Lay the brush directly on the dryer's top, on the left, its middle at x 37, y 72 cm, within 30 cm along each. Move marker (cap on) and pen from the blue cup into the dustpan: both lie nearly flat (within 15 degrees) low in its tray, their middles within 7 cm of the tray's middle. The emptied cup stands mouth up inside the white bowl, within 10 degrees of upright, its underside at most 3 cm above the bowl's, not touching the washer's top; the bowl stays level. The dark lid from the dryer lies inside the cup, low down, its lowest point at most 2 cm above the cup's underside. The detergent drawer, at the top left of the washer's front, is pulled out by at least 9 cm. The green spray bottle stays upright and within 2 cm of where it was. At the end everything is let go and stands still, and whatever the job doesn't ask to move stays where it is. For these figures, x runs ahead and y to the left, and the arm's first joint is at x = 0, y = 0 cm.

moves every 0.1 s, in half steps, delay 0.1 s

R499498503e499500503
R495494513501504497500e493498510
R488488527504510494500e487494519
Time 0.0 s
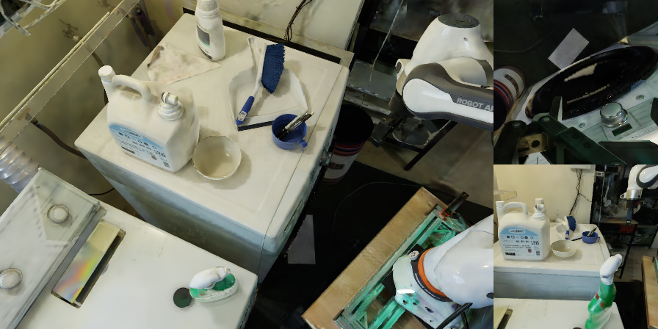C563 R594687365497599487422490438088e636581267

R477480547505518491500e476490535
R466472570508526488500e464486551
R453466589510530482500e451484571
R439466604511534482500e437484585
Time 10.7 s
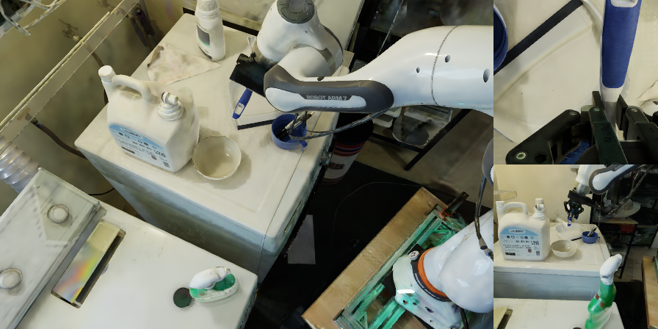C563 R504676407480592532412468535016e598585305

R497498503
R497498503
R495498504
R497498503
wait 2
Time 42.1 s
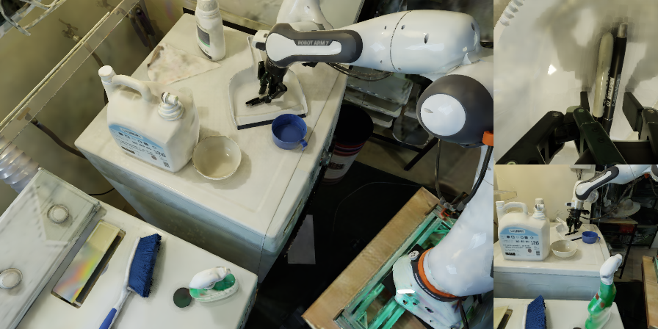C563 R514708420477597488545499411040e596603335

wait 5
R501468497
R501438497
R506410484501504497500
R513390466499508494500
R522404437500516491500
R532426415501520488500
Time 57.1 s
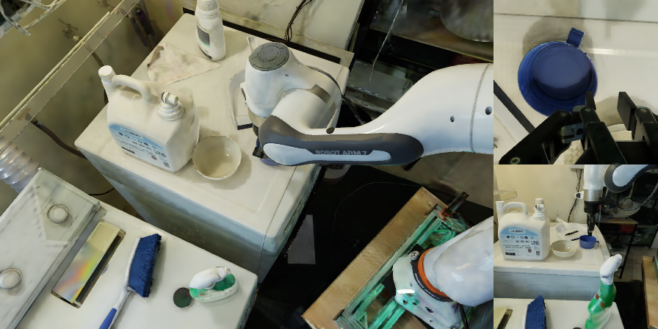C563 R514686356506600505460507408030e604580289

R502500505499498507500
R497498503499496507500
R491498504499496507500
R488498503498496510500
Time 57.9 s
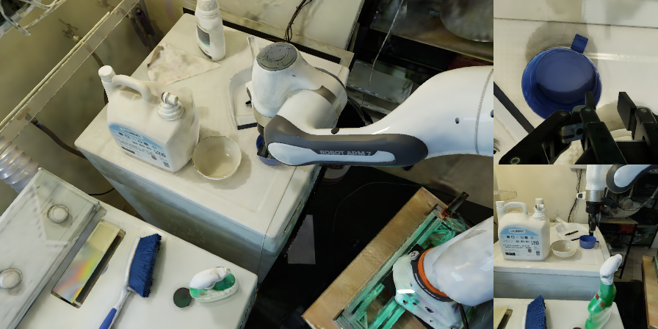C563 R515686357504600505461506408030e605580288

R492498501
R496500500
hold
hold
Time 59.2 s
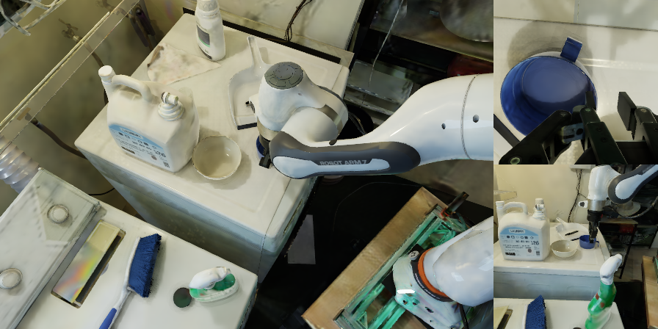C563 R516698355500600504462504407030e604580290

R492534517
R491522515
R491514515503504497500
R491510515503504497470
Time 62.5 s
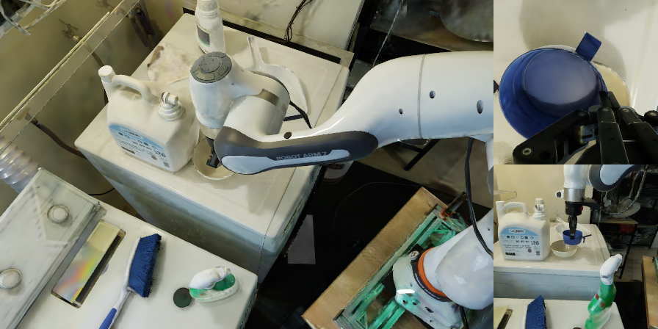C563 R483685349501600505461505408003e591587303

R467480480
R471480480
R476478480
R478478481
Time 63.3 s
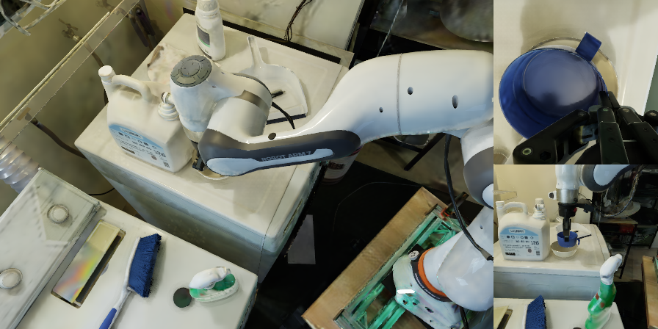C563 R476685347501600504460504408003e587590306

R493478484
R498476486
R501476487
R501476487
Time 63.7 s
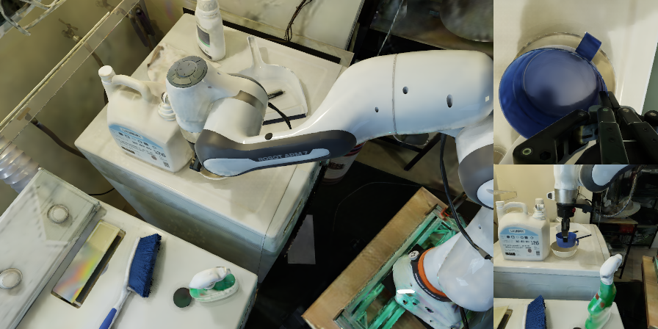C563 R475686347501600504460504408003e586590307

R502476486
R501478487
R503484492
R505490496
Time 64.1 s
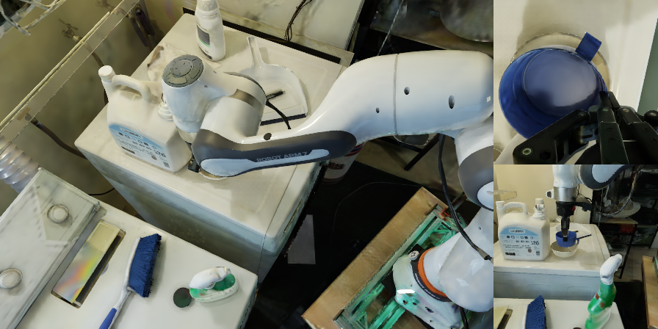C563 R474683345502600504461505408003e585590306

R507494501
R507496501
R507498501
R507500501
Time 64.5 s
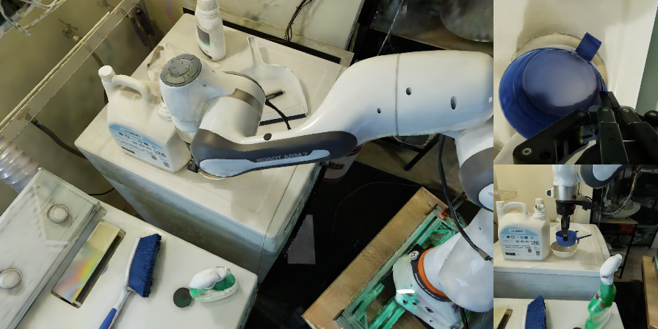C563 R474682345502600504461505408003e585590306

R505502502
R504502500
R504504500
R504504498
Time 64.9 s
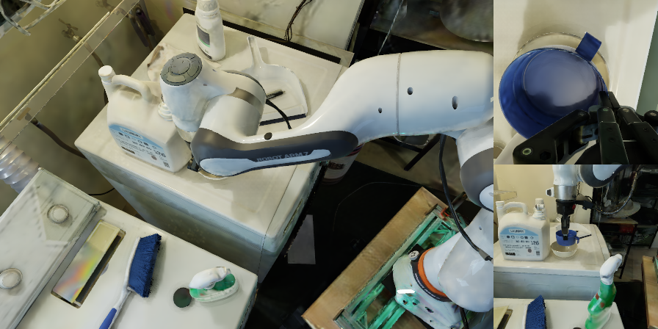C563 R475682345502600505461505408003e586590306

R504502498
hold
hold
hold
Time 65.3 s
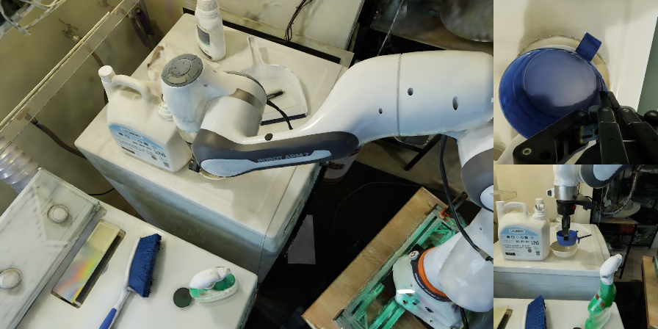C563 R475682345502600505461505408003e586590306

hold
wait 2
R493522499
R488540499
R487556499
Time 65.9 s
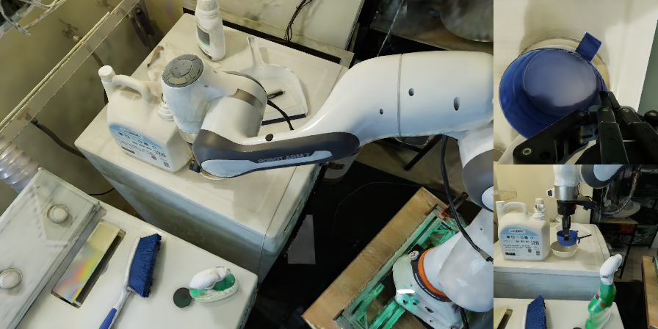C563 R476684345503600505461506408003e586590306

R485560500
R484558503
R482544504
R481536506
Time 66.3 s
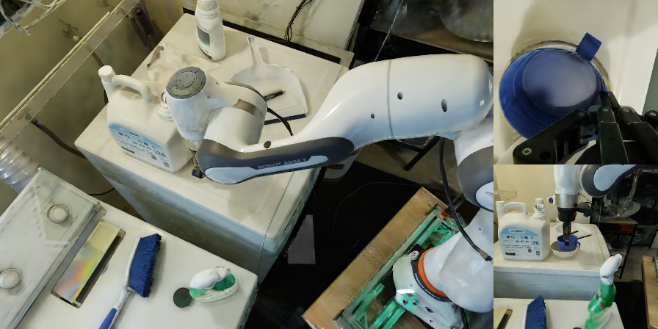C563 R476691345503600504462505408003e585591307

R479532507
R480530509
R480530509
R478530510
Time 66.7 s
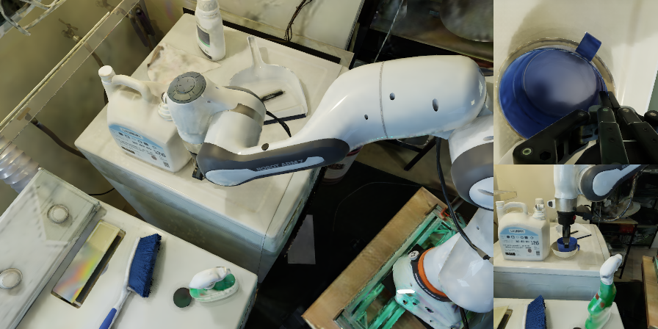C563 R476693345503600504462505408003e584592308

R478530510
R478528510
R479524507
R478518505
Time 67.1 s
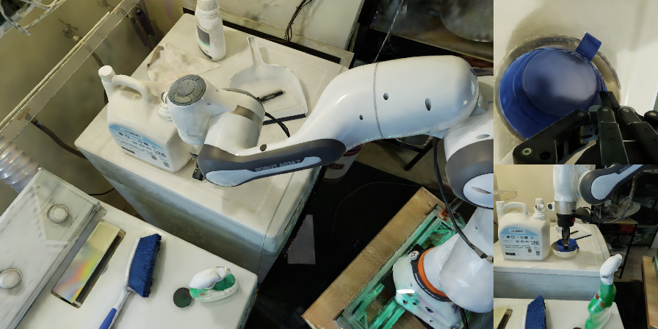C563 R475696346503600505462505408003e583593309

R480514505
R480514505
R480512505
R480512505
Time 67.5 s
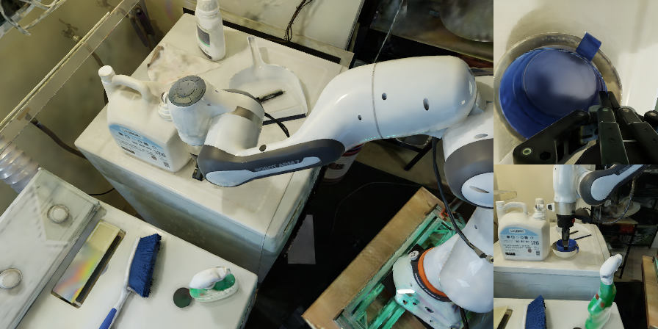C563 R475696346503600505462505408003e583593309

R482510504
R484506503
R488502503
R494500501
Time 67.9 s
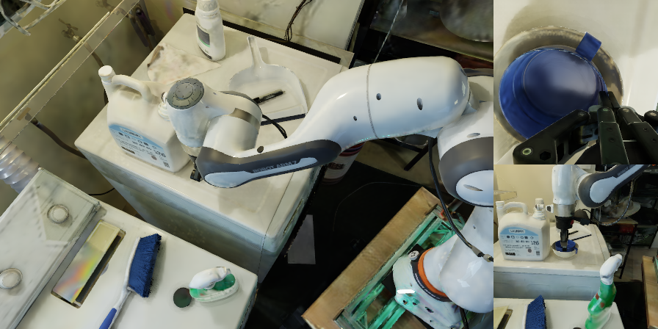C563 R473698346502600505461505408003e582594310

hold
hold
hold
hold
R499500498499500498514
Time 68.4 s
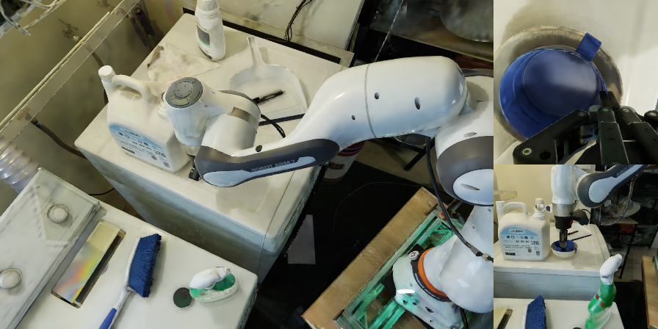C563 R473698347502600505461505408003e581594310

R499500498499500498506
R500500500499500498508
hold
R503498503
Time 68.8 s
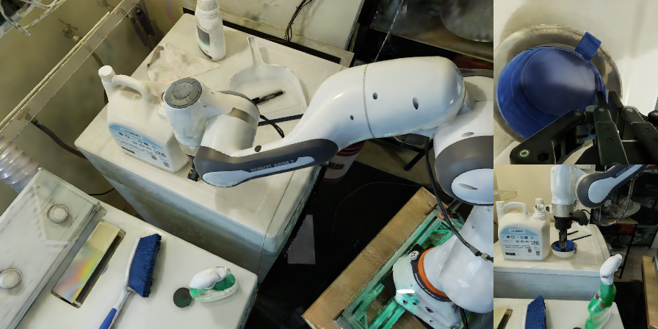C563 R472698347502600505461505408011e581595311

R505496502
R506460499
R506424499
R507392497
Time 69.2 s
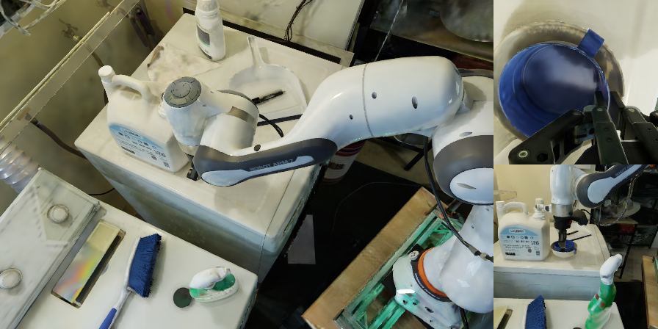C563 R471696348501600505461505408011e581594310

R510370489
R508396455495496494500
R502428422493492490500
R495460401490488487500
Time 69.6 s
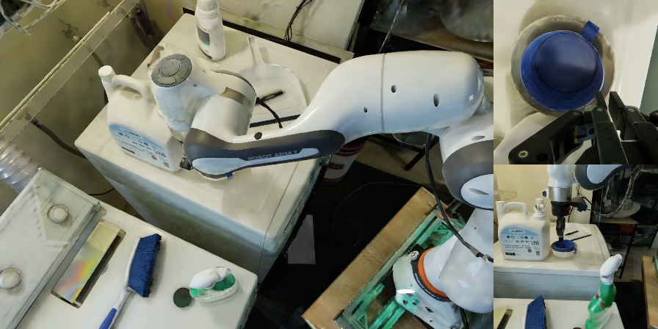C563 R470681345503600506461507408011e581593308

R496480414490490487500
R493486416490492487500
R488488415490492487500
R482488407489492485500
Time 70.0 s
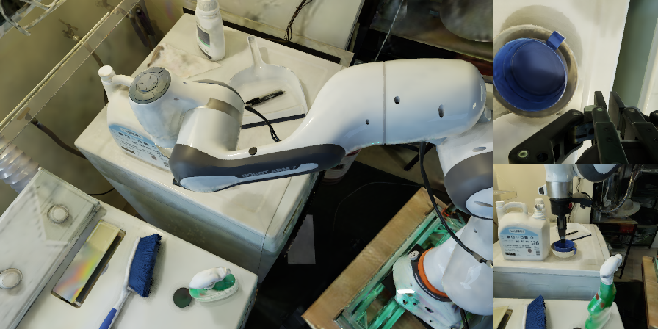C563 R468679332508600504467507406011e579594305

R485488423490494487500
R484490421492494488510
R484492420492492486510
R480492412492490486508
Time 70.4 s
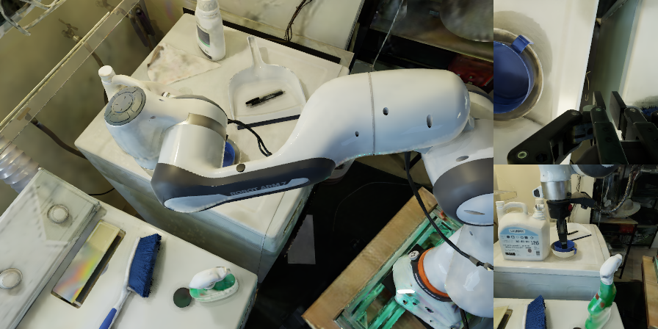C563 R465679320513599501471505404022e574597304

R483492429494492487500
R481502429494492487511
R482510427494492487511
R481518419493490485508
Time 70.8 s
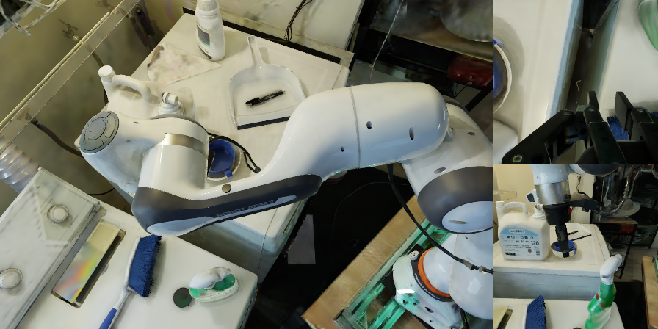C563 R462680308519598500476504403033e568601302

R483514433494492487500
R483520433494492487511
R481528434492494488511
R481534428492492488509
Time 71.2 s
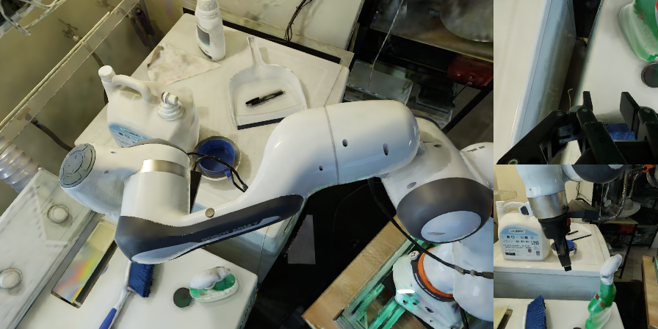C563 R459685297524597499480504402044e562607300

R484528441495494489500
R485534443496494491511
R485538443496494491511
R484546439496494491509
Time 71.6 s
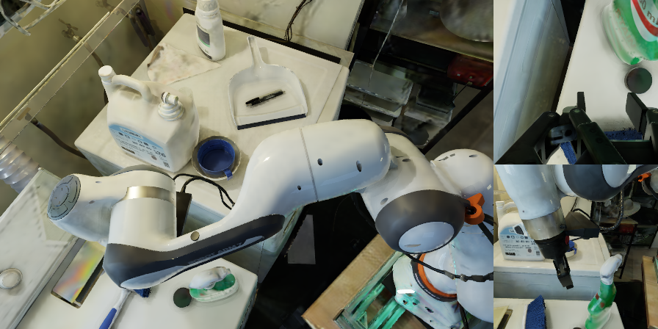C563 R456693288528596498484503401055e555614298

R487536451496496491500
R487542451496496491511
R486546454496494491511
R485550452497494493508
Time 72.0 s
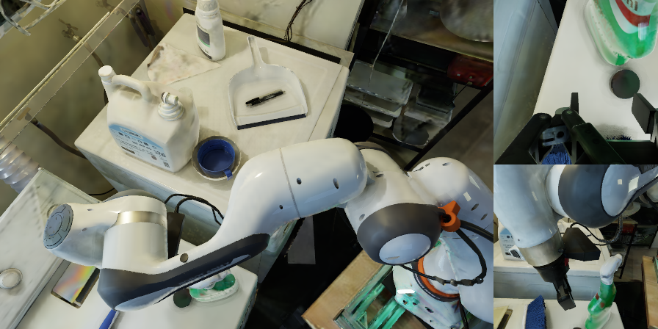C563 R455703280532595497486502401066e550621295

R488540459497494493500
R489536466498496495500
R490528472498496495500
R491522475
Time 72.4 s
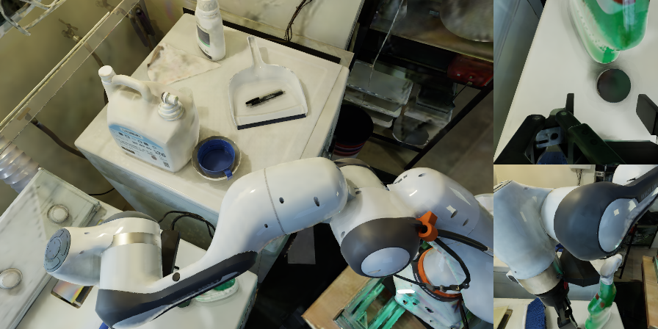C563 R453712274535594497489501401065e546628292

R493516479
R493508484
R493502485498498496500
R494498487
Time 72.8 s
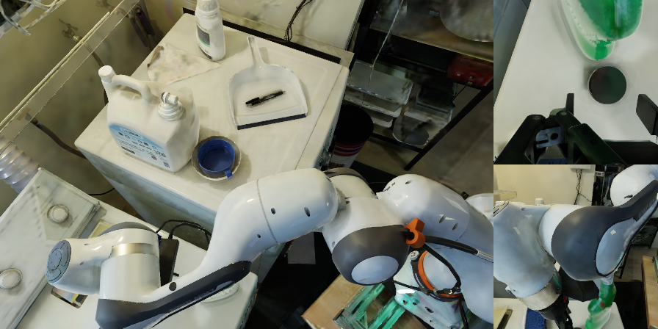C563 R452717271536593497489501401065e544633290

R495498489
R495498489
R496498491497496499500
R497494493
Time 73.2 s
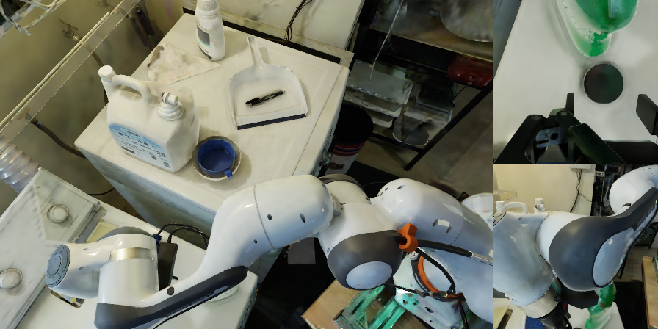C563 R452720270537593496489500401065e543636289

R498488495
R497484497
R497480497
R497480499
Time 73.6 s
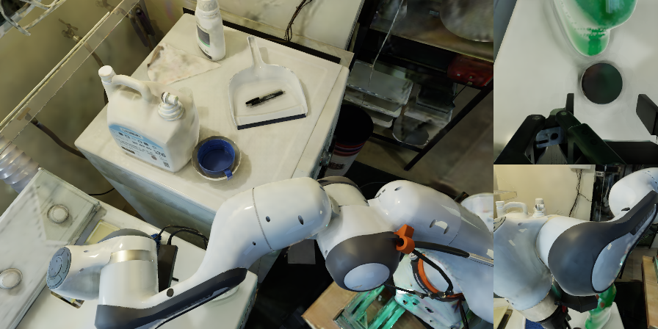C563 R451721269537593496489500401065e543637288

R499482498
R502488499
R502494499
hold
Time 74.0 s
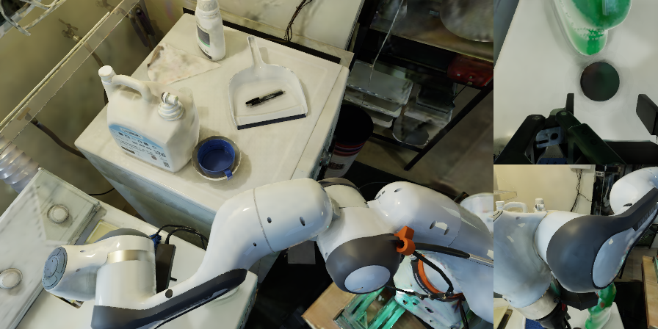C563 R451718269537593496491500400065e543637288

hold
hold
hold
hold
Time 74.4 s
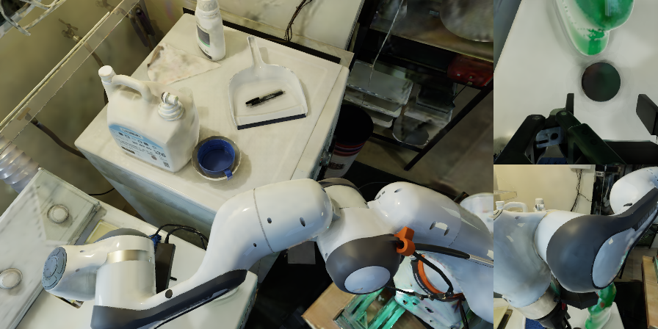C563 R451718269537593497491500400065e543636288

R520510491
R539522485499502498500
R537536485
R529544491
R523544498
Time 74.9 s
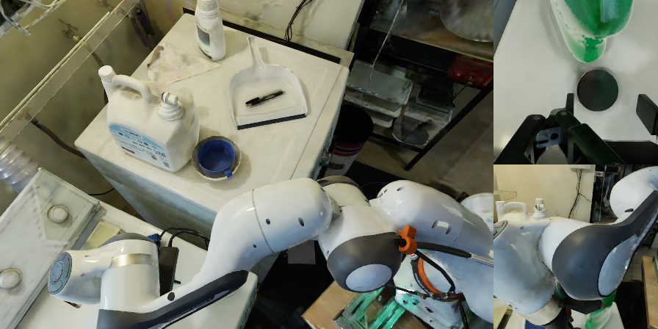C563 R454723267539592496492499400065e543636289

R522542501
R521536502
R519530503
R516522502
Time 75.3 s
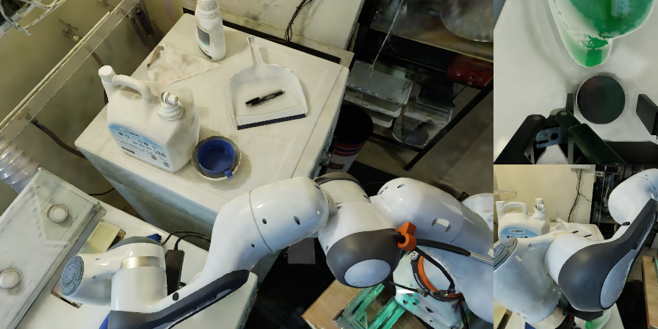C563 R456730268539592496492499400065e543636290

R512514501
R507506501
R505502502
R505502502
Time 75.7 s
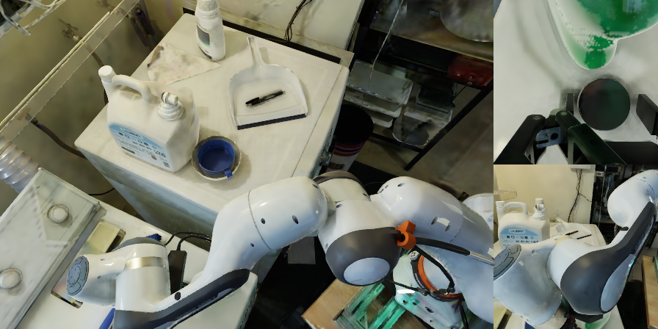C563 R457731268539592496492499400065e543635291

R505502502
R505502502
R510502502
R514504498
R517506494
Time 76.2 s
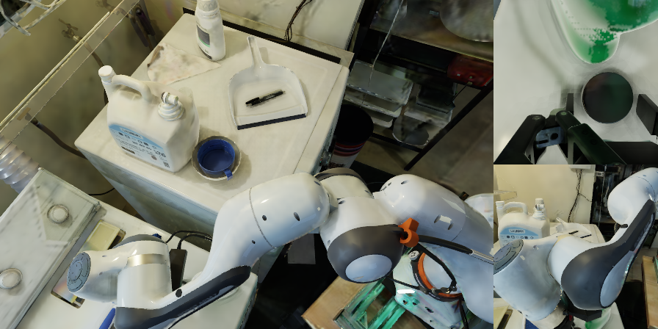C563 R456730269537593496490499401065e544634292

R514508492
R509506491
R504504494
R499500498499500498460
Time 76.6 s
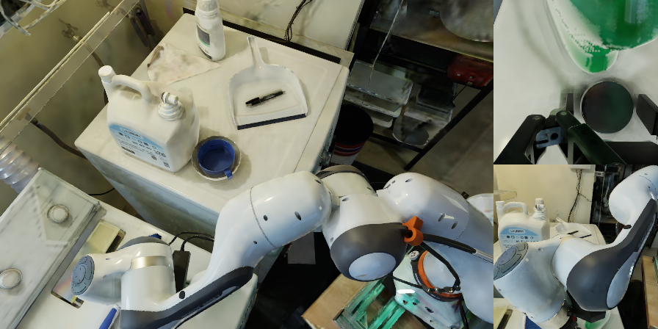C563 R458731268537593497490500400065e545632292

R497500499499500498460
R499502498499500498460
R498502496499500498460
R500500500500500500500
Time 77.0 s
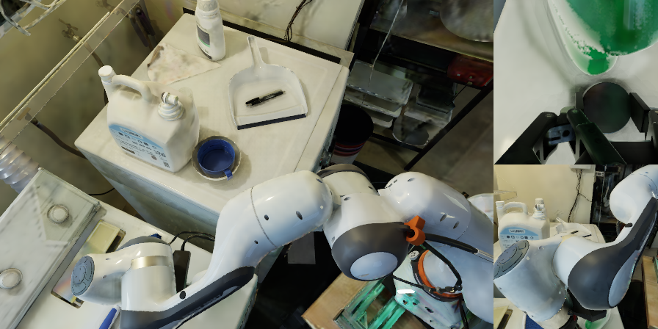C563 R458731268538593497490501400049e545631292

hold
hold
R500500500500500500514
hold
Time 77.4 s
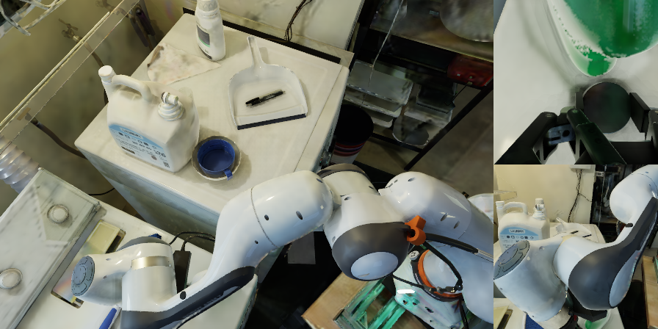C563 R458731268538593497490501400049e545631292

hold
R498500501500500500494
R498500501500500500486
R498500501500500500487
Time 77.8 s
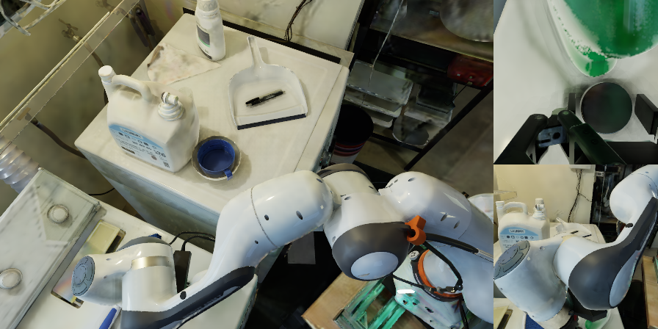C563 R458731268538593497490501400052e545631292

hold
hold
hold
R482474504500500500460
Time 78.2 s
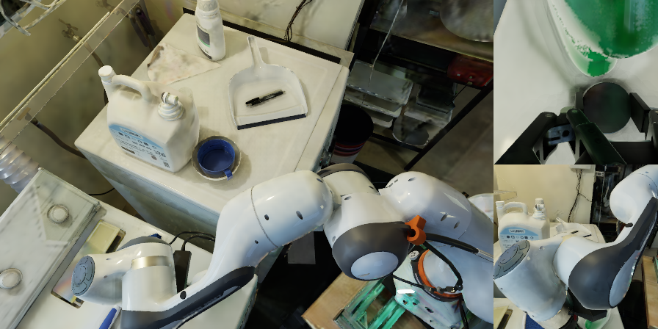C563 R458731268538593497490501400050e545631292

R466446507498500501460
R455420527498502501460
R452406546498502501490
R463408578498506505490
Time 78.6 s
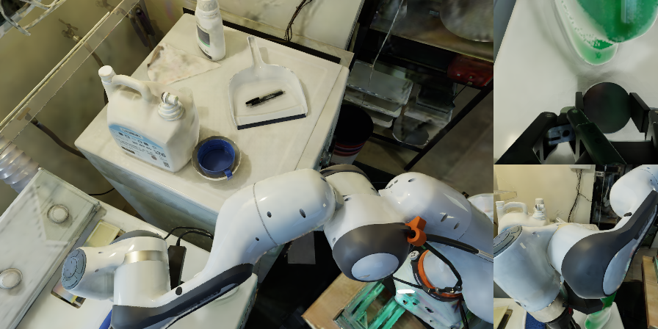C563 R453721272535594497488501401049e545631293

R475416606499512507490
R498422626500518509490
R515418636500522511490
R527426619503522512490
